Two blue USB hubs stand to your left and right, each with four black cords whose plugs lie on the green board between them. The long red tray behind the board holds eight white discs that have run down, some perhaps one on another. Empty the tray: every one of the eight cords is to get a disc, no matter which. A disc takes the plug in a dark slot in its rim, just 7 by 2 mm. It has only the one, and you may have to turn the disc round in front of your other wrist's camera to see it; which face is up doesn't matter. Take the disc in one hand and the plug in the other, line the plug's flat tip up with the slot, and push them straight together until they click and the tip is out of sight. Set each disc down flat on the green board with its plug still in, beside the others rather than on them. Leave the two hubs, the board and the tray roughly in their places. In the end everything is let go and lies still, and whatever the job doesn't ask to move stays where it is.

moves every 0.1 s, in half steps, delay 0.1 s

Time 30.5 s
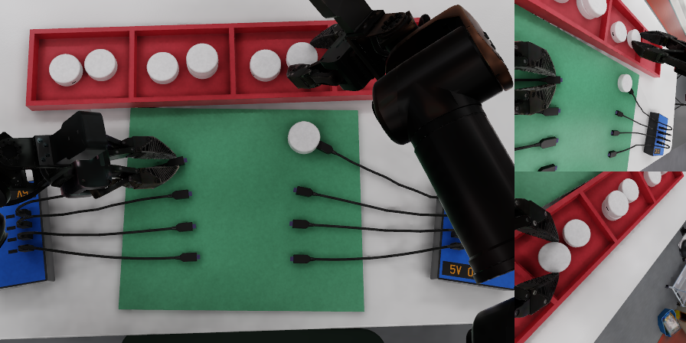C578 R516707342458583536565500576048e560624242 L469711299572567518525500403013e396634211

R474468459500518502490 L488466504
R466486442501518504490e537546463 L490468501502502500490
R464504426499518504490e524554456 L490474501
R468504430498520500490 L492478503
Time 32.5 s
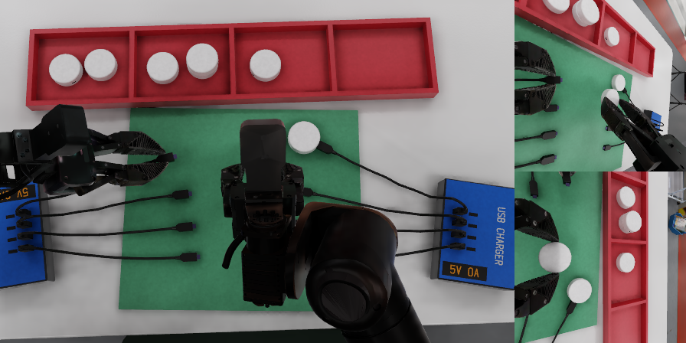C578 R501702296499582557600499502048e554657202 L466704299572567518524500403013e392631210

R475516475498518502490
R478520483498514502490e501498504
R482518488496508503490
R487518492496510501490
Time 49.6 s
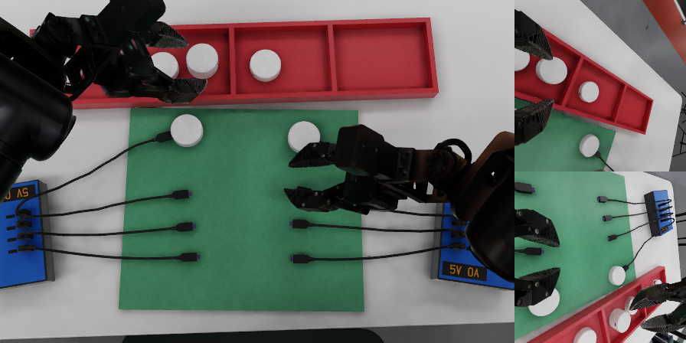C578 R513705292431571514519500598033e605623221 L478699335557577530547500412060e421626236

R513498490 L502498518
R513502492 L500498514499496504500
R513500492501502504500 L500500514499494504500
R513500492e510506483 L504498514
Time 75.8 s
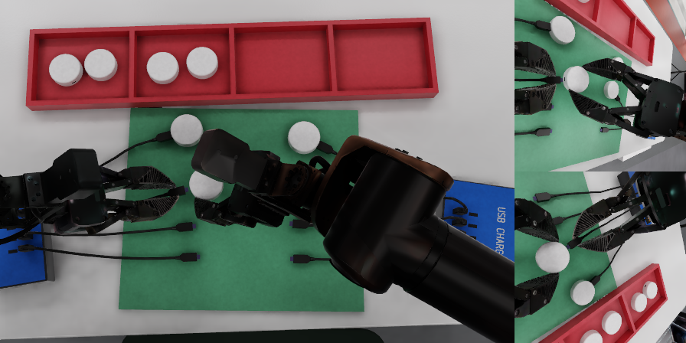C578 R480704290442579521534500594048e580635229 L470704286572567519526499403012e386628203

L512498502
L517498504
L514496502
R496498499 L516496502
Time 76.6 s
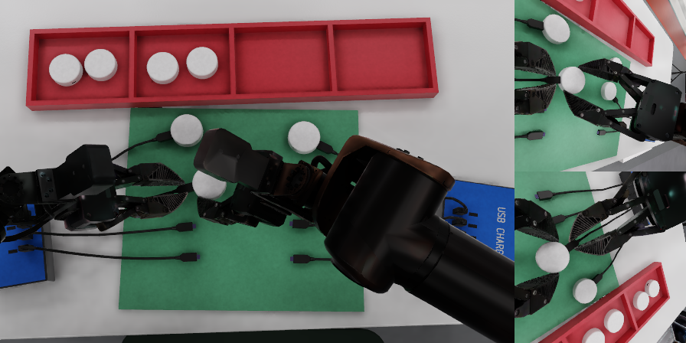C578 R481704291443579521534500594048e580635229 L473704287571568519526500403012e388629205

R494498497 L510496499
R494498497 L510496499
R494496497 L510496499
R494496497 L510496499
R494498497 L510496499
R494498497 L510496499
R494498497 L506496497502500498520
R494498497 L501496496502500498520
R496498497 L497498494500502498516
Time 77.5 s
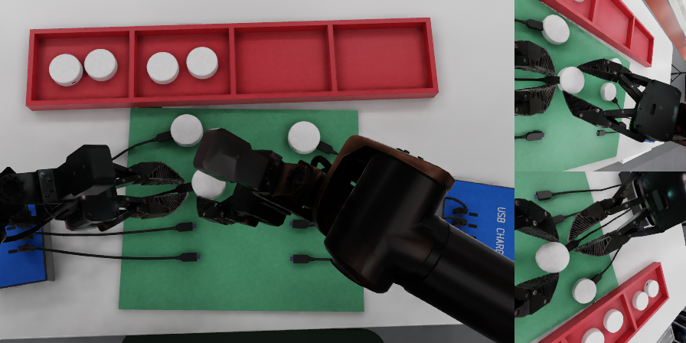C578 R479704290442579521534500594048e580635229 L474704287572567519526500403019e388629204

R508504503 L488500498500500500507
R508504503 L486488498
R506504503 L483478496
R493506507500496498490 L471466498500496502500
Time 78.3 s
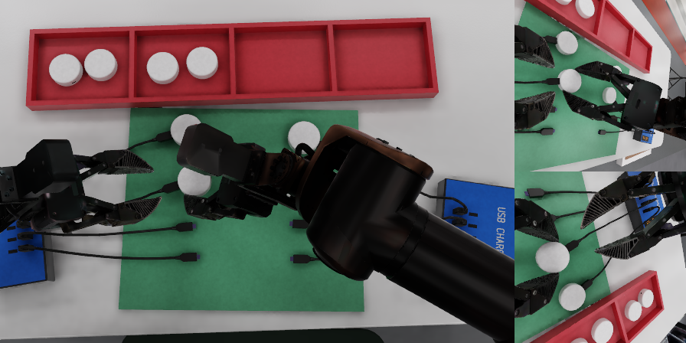C578 R474706292440579516525500597048e576633232 L463697288569568522530500405045e383623202

R491530507500486498490 L454502561501490504508
R503522504500492498490 L473502538500494502500
R498510502 L473502538501492504500
R498506502 L466502549499492504500
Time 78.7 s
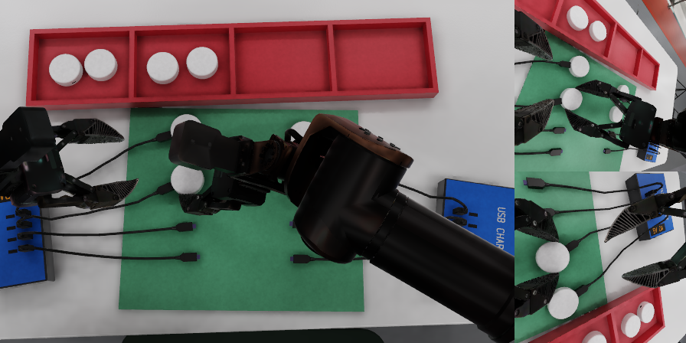C578 R472710293439579510516500599048e571632235 L455698297566571526536500407060e384624205

R498504500500500500514 L457504558499490504500
R498502498500500500511 L457504556499488504500
R498500498500500500509 L460504552499488504500
L462504551499490504500
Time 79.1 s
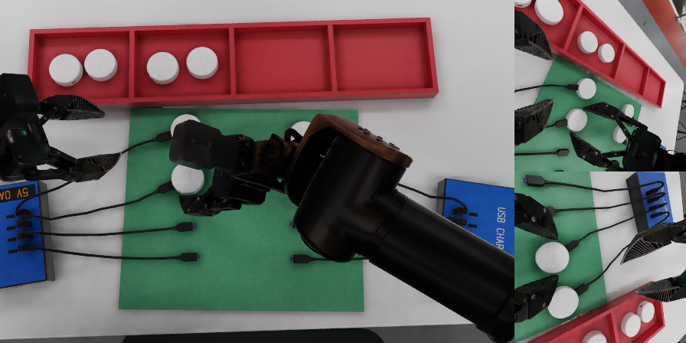C578 R472711293439579510516499599057e571632235 L447700309562573530544499410060e388625210

R502488500 L464504547499490504500
R504474499 L464504545499490506500
R522458499 L467504543499490506500
R538450499 L469504542499490504500
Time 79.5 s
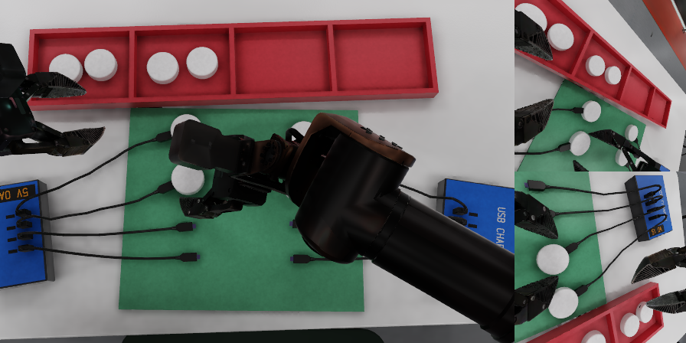C578 R473708292439579510516500599058e573631235 L440701317557575533549500413060e391625215

R556466497500502502500 L471504538499490504500
R561480492 L470504536497488504500
R567494489500502502500 L474504534497490504500
R563494488 L474502534499490504500
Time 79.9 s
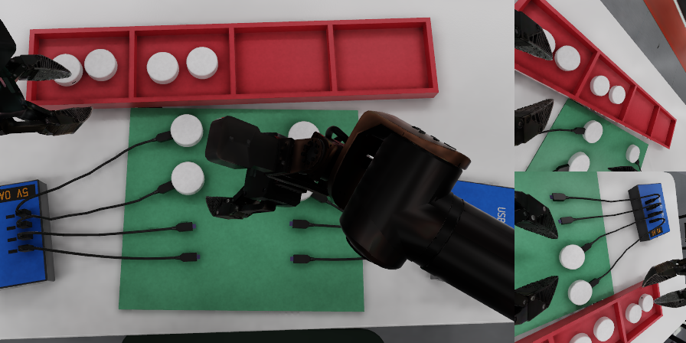C578 R485702291439578511517500599058e585628232 L434702325552578535557500418060e396625220

R561498488500502502500 L476502531499490504500
R557496488 L478502529497490504500
R555498489500504502500 L481502527497490504500
R553496491 L481500527499490504500
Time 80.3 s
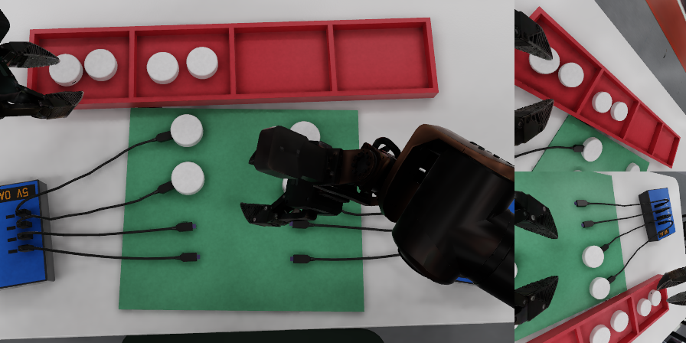C578 R496702289438578512519499598058e595627227 L430703330548579537562500421060e399624224

R551498491 L481502525499488504500
R547496492500502502500 L483502522497488504500
R543496492 L486500520497490504500
R543498492500502502500 L486498520499490504500
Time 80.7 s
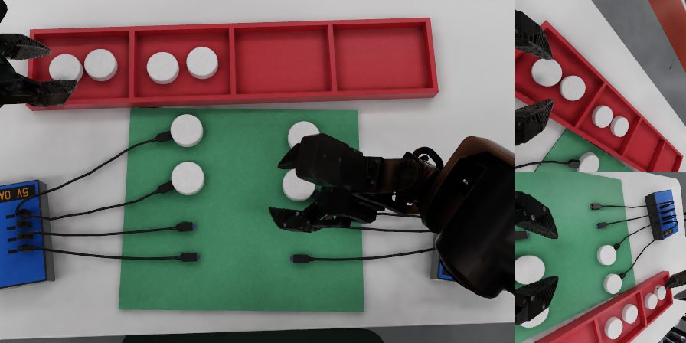C578 R507701288438577514520499598058e603625221 L426703335542582539568499427060e403623228

R539498493501502504500 L490498513499492504500
R537500491 L493498509498494502500
R533498492498502502500 L497498506
R529496494 L499498504
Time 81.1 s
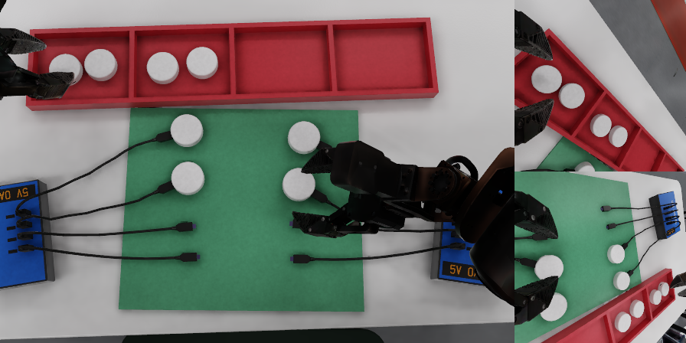C578 R514701286436576514522499598058e608623217 L425704336540583540571500430060e404622230

R520498497 L498498502
R516500498500502500500e508504485 L500498502
R516498496e510504483 L500498502
R518500496500502502500
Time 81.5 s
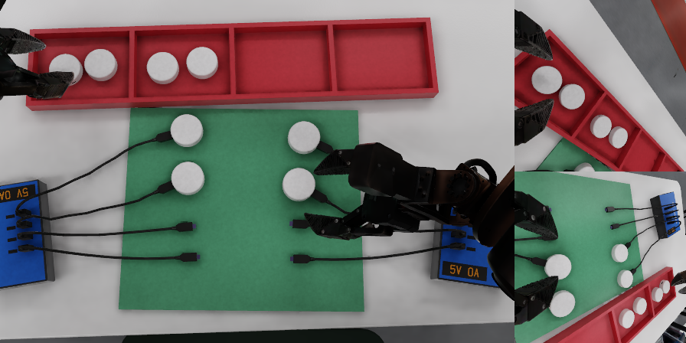C578 R519701286436575515523500597058e611622214 L424704336539583540572500430060e405622230

R514498498
R514500498
R512498498500502502500
R512498496
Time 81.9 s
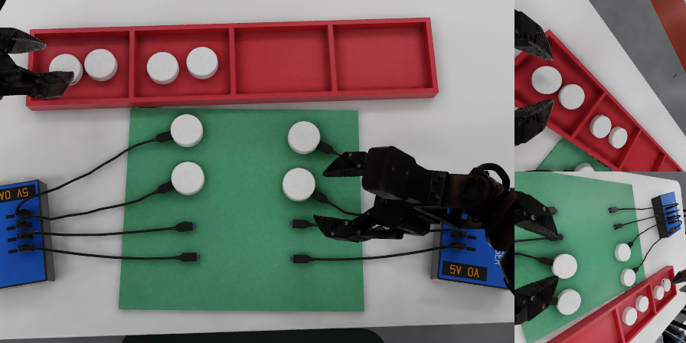C578 R521700285436575516523500597058e612622212 L424704336539583540572500430060e405622230

R510500497
R506498499
hold
hold
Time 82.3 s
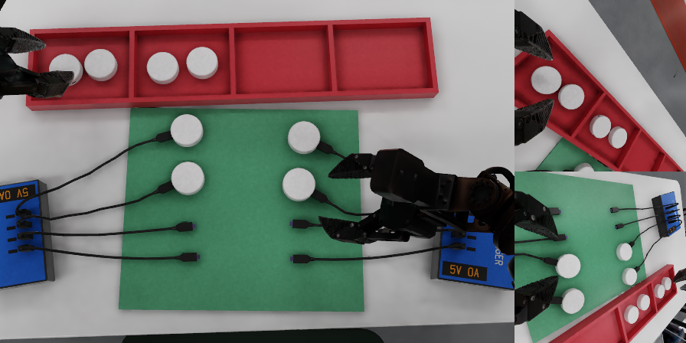C578 R523700285435575516524500597058e613621211 L424704336539583540572500430060e405622230

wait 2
L500508500
L500516500
L502526498
L501534496
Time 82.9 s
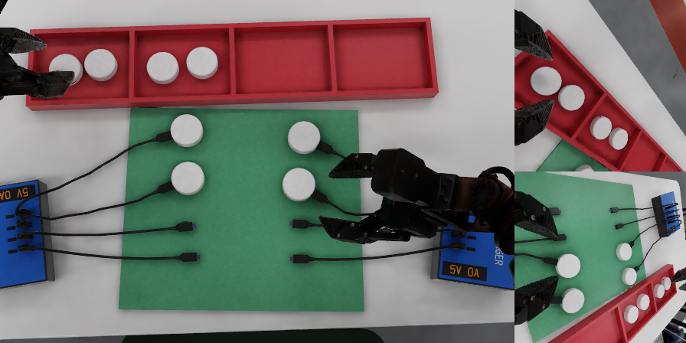C578 R523700285435574516524500597058e614621211 L424705337539583541572500430060e406622231

L501534494
L499528494
L499516496498500500474
L501508496498500500474
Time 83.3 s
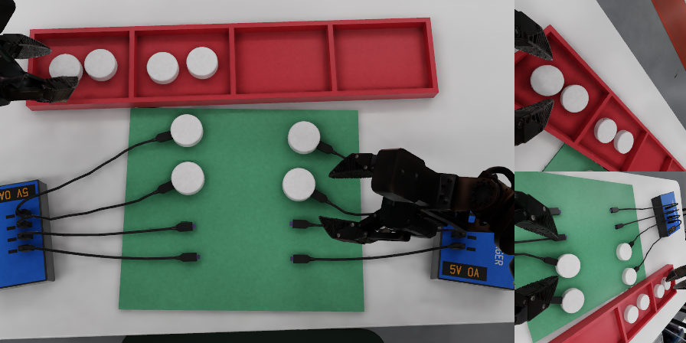C578 R523700285435574516524500597058e614621211 L424710336539583540572500430055e408624232

L502502498500500500479
L502500500500500500488
L500502498500500500488
L500502498500500500488
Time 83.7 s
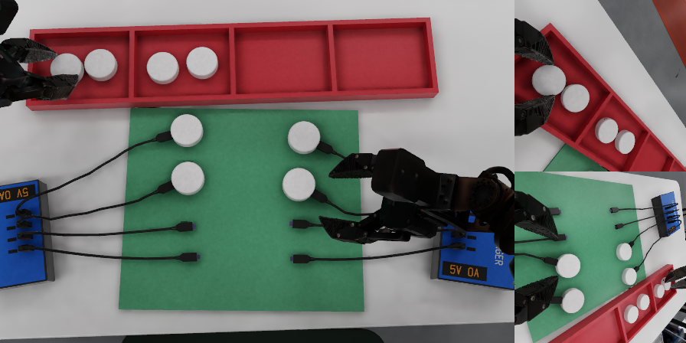C578 R523700285435574516524500597058e614621211 L425710336539583540572500430047e408624231

L500490498
L500474500500502500490
L511458494500508500490
L521448491502514498490
L544464478502516500490
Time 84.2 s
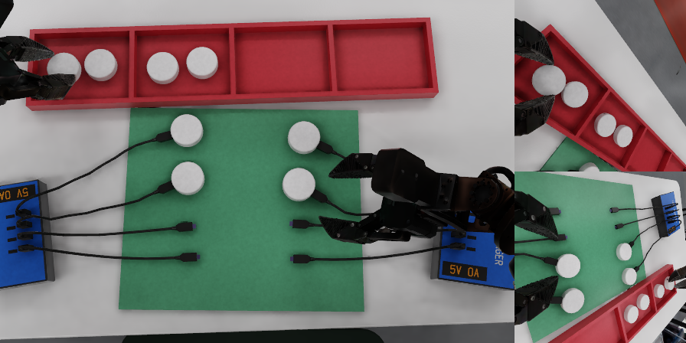C578 R523700285435574516524500597058e614621211 L426705335540583538569500428047e405623230

L556486464500516500490
L552500467500514500490
L548504465500514500490
L555502460500516500490
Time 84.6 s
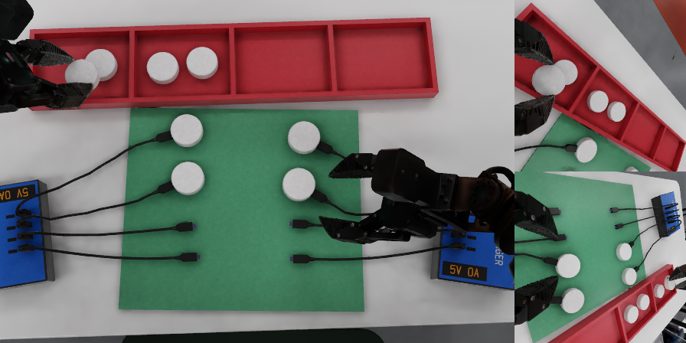C578 R523700285435574516524500597058e614621211 L435701330544583535562500421047e401623226

L548504467500512500490
L548504467500512500490
L555504460500516500490
L546502468500514500490
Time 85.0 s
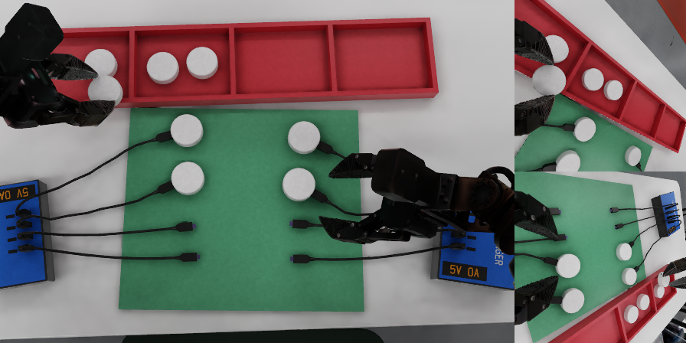C578 R523700285435574516524500597058e614621211 L445702323547583531554501416047e399624224

L544504468498514500490
L550502463498516500490
L541502472500512500490
L539504473500512500490
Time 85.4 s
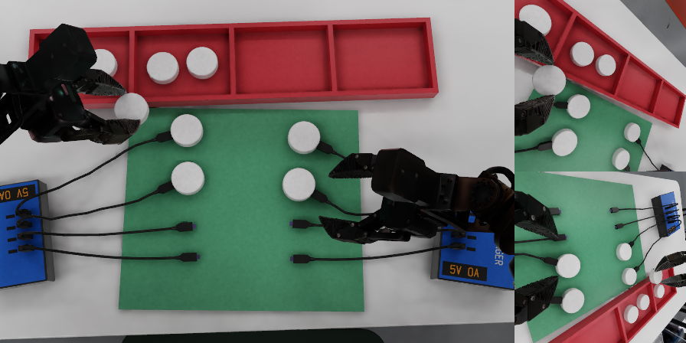C578 R523700285435574516524500597058e614621211 L454702317550583525545500411047e398625223

L548504465500516500490
L561504458500520500490
L561502458500520500490
L559502460500522500490
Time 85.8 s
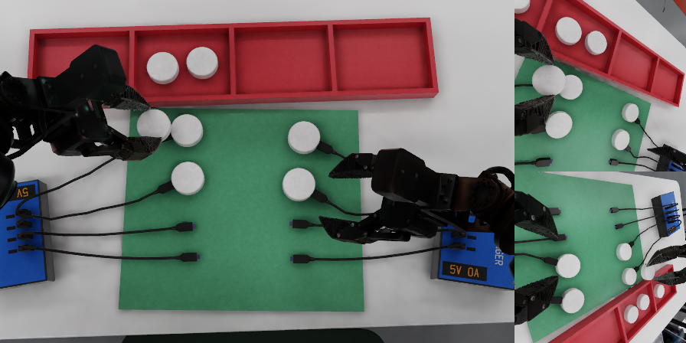C578 R523700285435574516524500597058e614621211 L465702309552583519534500406047e399626222

L558502462500522500490
L554500467500520500490
L552498469500520500490
L550498469502520500490e515512504
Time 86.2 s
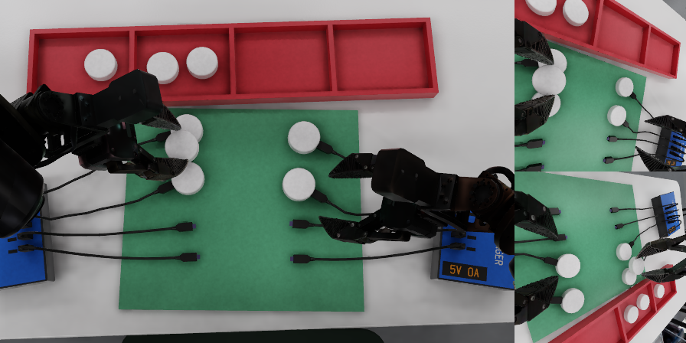C578 R523700285435574516524500597058e614621211 L474703303554583512522500402047e400627223

L548498469502520498490e515512504
L546500470500520498490
L541502472500520500490
L541500476500520500490
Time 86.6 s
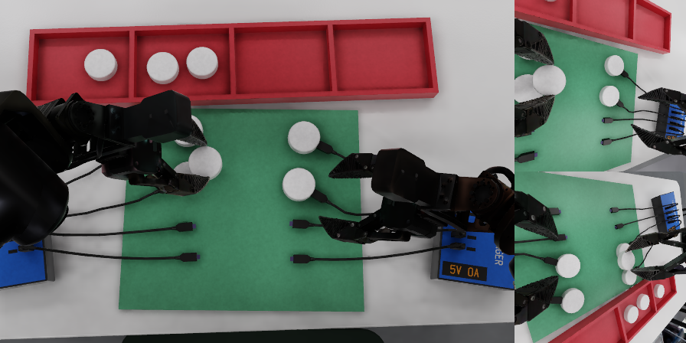C578 R523700285435574516524500597058e614621211 L483703297556583504508500400047e403628224

L536500479500520500490
L534498479500520500490
L530500482500518500490
L526502484502518500490
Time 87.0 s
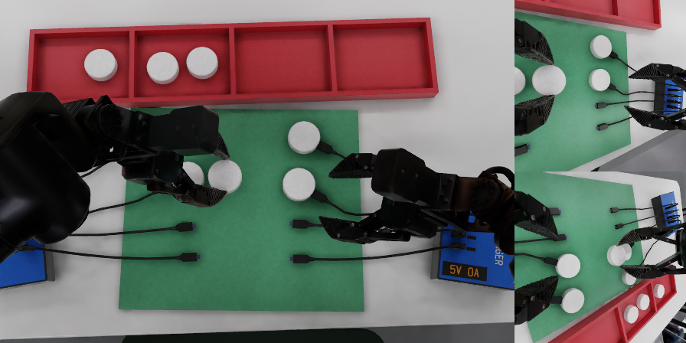C578 R523700285435574516524500597058e614621211 L490703292556583496494500400047e406628227

L522504487500520500490
L513502492500512500490
L506508499502510500490
L502514500500514500490
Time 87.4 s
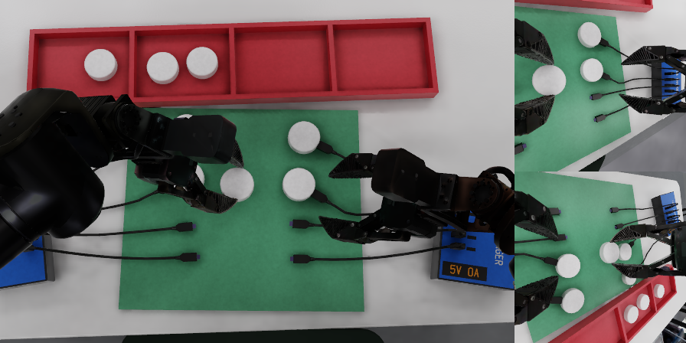C578 R523700285435574516524500597058e614621211 L493704289555583490483500402047e409628229

L502514500500512500490
L503512504500510500490
L500514500500512502490
L500512502500512502490
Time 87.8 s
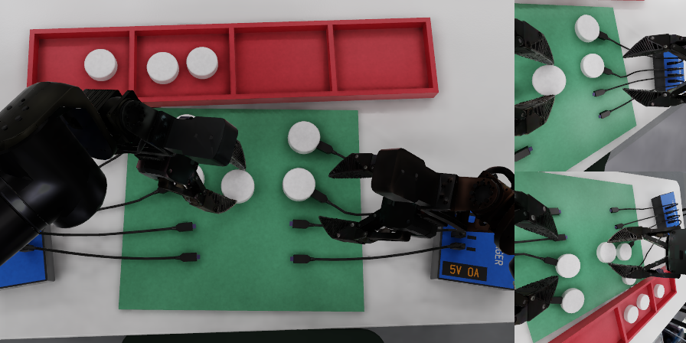C578 R523700285435574516524500597058e614621211 L494707289554583485473500404047e412628231

L500510502500510500490
L500508502500508500490
L500506500
hold
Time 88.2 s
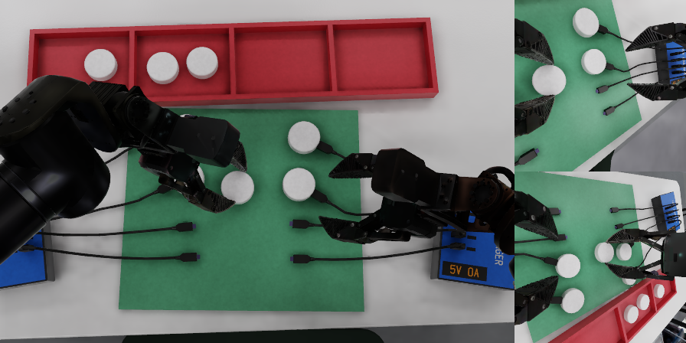C578 R523700285435574516524500597058e614621211 L494709289553583482468500405047e414629232

hold
hold
L502500502502508500490
L500502502502516500490
L498506502500522500490
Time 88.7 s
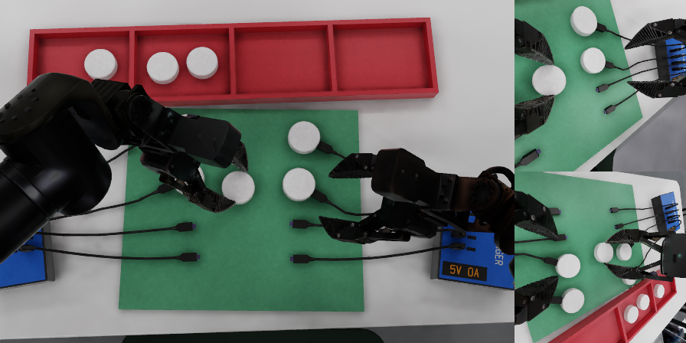C578 R523700285435574516524500597058e613621211 L494709289552583479462500408047e417628233

L497510504500524500490
R488502502500496500500 L497512506500514500490
R478504503500492500500 L495510505500506502490
R461506507500484498500 L496506501500502502515
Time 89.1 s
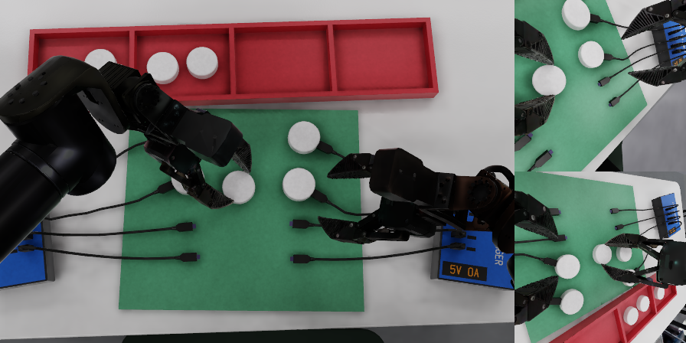C578 R522700285435575515522500598058e612622212 L494711289549583473451500413047e422628236

R453508510500478498500 L500502502500500500515
R447504513500476498500 L500502500500500500512
R453508512502476498500 L500500500500500500505
R455506512502478498500 L500488500
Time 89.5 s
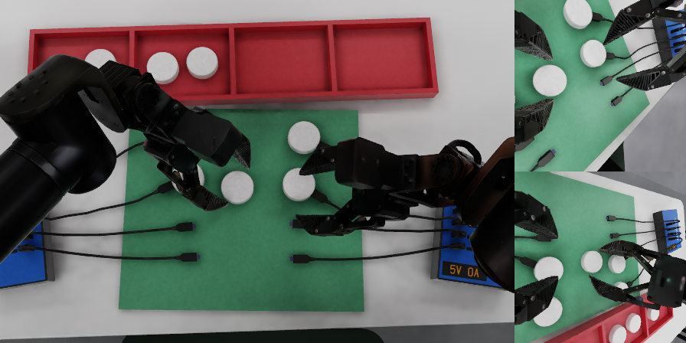C578 R512702286434575504506500600058e605624220 L493711289549583473451500413060e423628236

R459508509500478498500 L498478502
R461504511500476498500 L485468508499494496500
R463506511502476498500 L473460512497488494500
R465506511502478498500 L467472496497486494473
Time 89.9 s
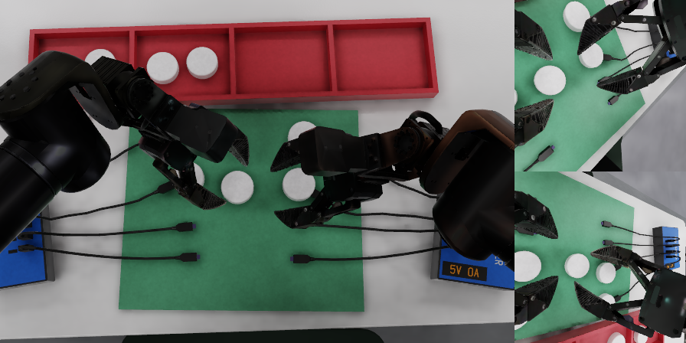C578 R503703287436576492487500599058e594626228 L490706290551582474454500411060e418627235

R467506508500478498500 L473486479499486494473
R471506510501476496500 L474500459497486494478
R473506510501476496500 L476502453497486492492
R475504509502478498500 L478504453497486492500
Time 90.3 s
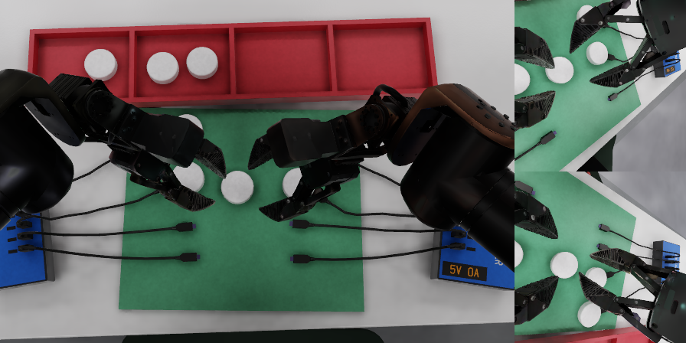C578 R497704288439577482471500596058e585626234 L485704286556580478463501407034e408627229

R479504509502478498500 L478504455497486494500
R483504508502478498500 L482504456497486494500
R483504508502478498500 L482502458497486492500
R489504508502484498500 L483502460497486492500
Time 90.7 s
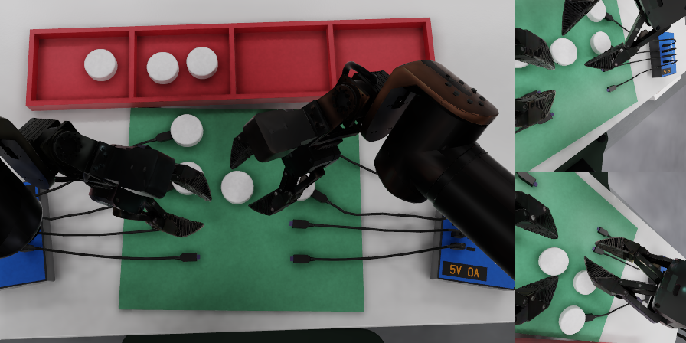C578 R492705288444578471453500588058e573625239 L481705277563576484474501403034e396627219

R491502507502488498500 L481504462497486494500
R497502506500494498500 L483504466497486494500
R499500504 L484502468497486492500
L484502470499486492500
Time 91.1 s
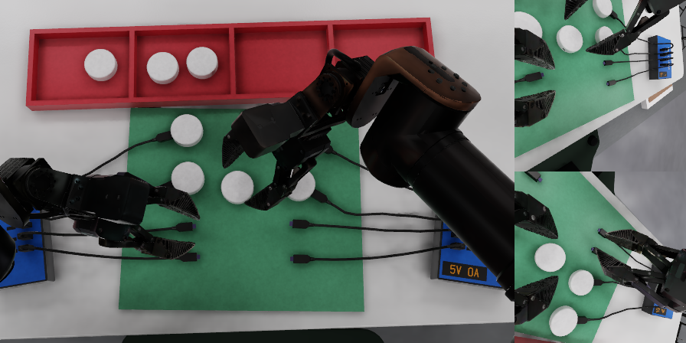C578 R491705289447578468449500586058e567624241 L478705271567574489483500401034e390626212

L486502472499486494500
L493502481497492496500
L494502485499492496500
L492500487499490496500
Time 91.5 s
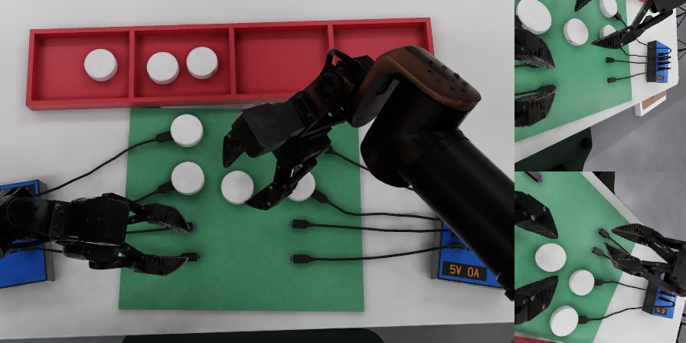C578 R491705289447578468449500586058e567624241 L476706267570571494491500400034e385624205

L490502483497492496500
L494500487499490496500
L494500487501488496500
L494500487499492496500
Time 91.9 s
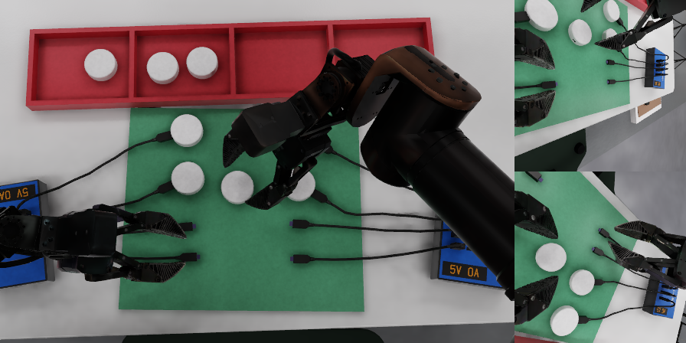C578 R491705289447579468449500586058e567624241 L474706264573569501500501400034e382623201

L494500489499494496500
L495500495499494496500
L497500494
hold
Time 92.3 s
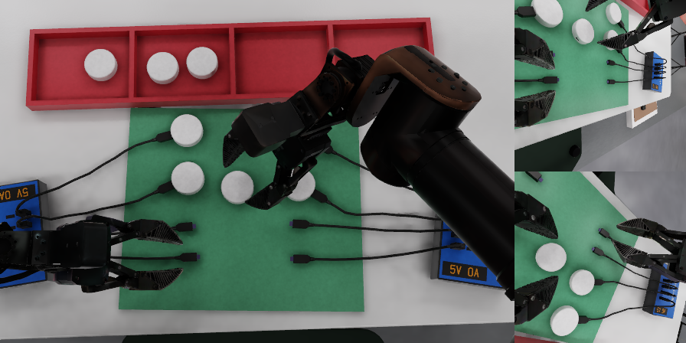C578 R491705289447579468449500586058e567624241 L473706263574567502503500400034e381622199

hold
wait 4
R500506500 L504508499
R500514500 L506514499500498500500
R498522498 L510524497
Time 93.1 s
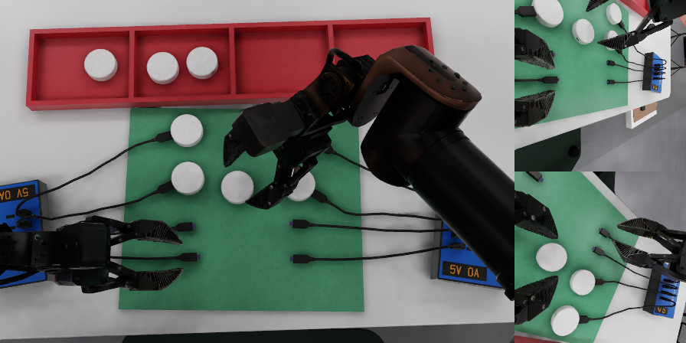C578 R491706290447579469449500586058e566624241 L474706263574567503504500400034e381622199

R498530498 L509532495
R500526498 L505528495
R502520498 L502520498
R500510498500500500475 L500512498500498500472
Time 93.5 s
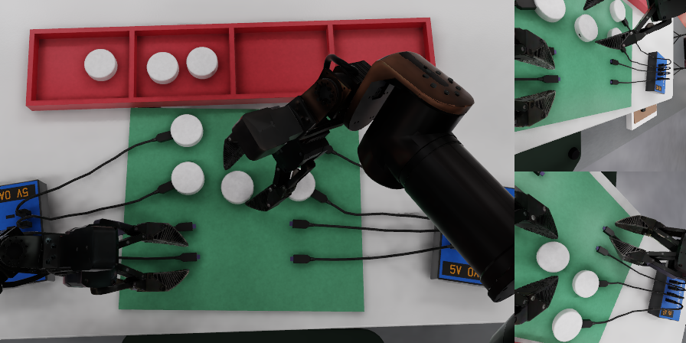C578 R491710289447579468449500586058e562625241 L475711263574567503504500400034e382625199

R498506498500500500475 L502506498500498500472
R498502498500500500481 L501504496500500500480
R500502498500500500486 L500502498500500500494
R500502498500500500486 L500502498498500500494
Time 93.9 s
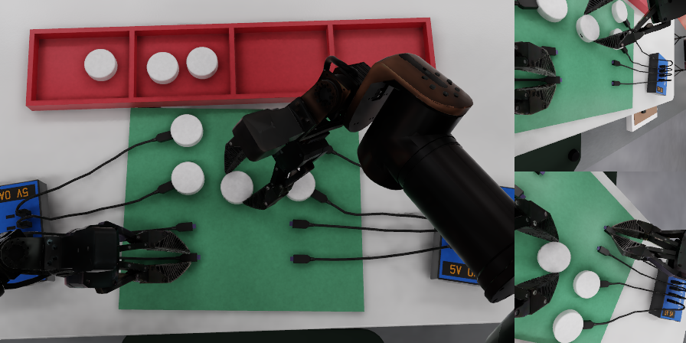C578 R491711289447579468449500586048e561626241 L475712263574567504505501400012e383625199

R500504500500500500486 L500502498498502500494
R500488500 L500494498
R500474500500502498490 L500486500
R499456492502508500490 L496476501500494500490
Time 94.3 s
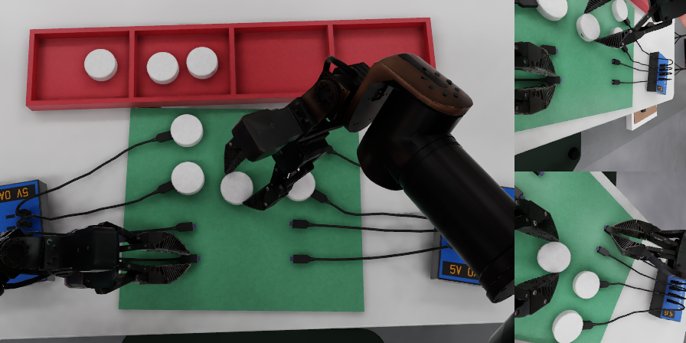C578 R492709289447579468450501586048e566625240 L475711262574567503505500400012e382624198

R494448485502514502490 L490470503502490500490
R493464465500518502490 L486470502502488500490
R491486449500520502490 L486472498500488500490
R492498441500520502490 L490478497500490500490
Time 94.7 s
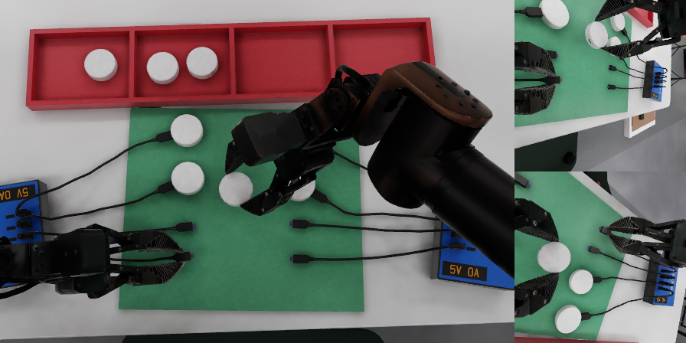C578 R491703285443579478463500593048e580625237 L472706263574567510513500401012e379620196

R492498443500520502490 L492482499500492500490
R491498447498520500490 L496492499
R493498448498520500490
R492498455500520502490
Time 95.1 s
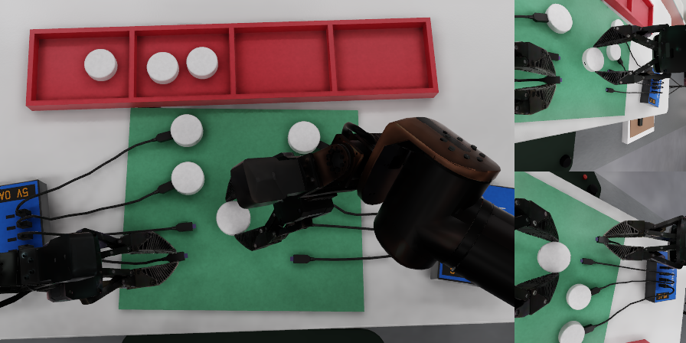C578 R490703276441579486476500597048e590627231 L471704263573567513517501401012e377618194

R494498456500520502490
R493498461500520502490
R491498465500520500490
R495498476498512500490
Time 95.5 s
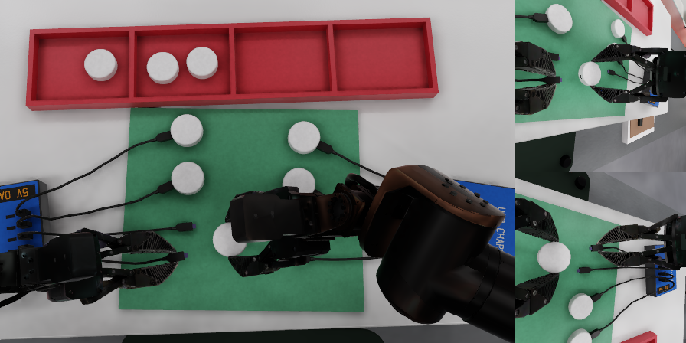C578 R489704268439579497494499600048e595630224 L471704263573567513517501401012e377618194

R488496485498512502490
R488500498500516500490
R485498490500512500490
R483496492500512502490e488524483
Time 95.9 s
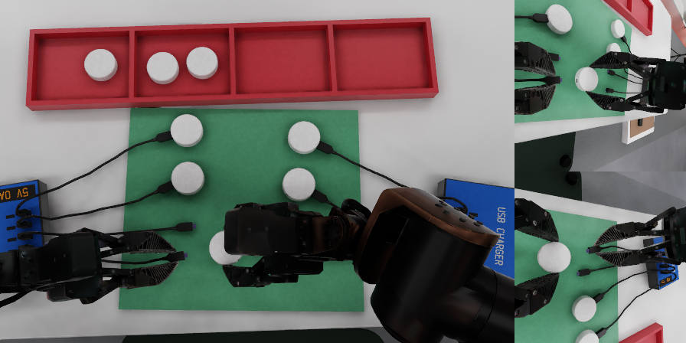C578 R487704266439579502503500600048e594633222 L471704263573567513517501401012e377618194

R483498496500514502490e485526482
R481500494498514502490
R485498496500512502490
R488496498500512502490
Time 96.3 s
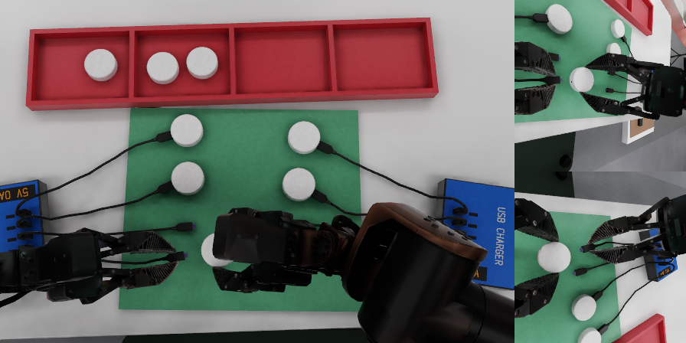C578 R485704266439579508512499599048e592637219 L471704263573567513517501401012e377618194

R491498495498506500490
R494496497
R498496500
hold
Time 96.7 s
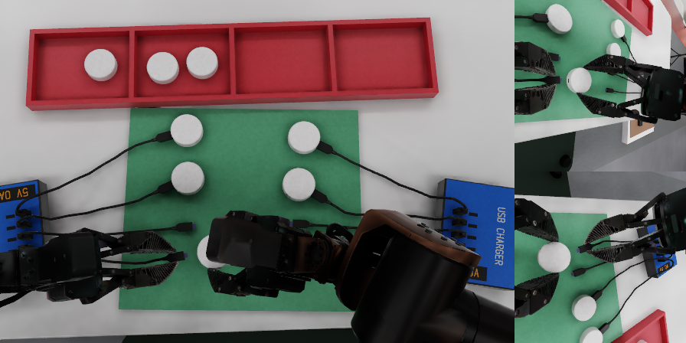C578 R484704265440579510516500599048e591639218 L471704263573567513517501401012e377618194

hold
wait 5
L504500499
L508500499
L512500500
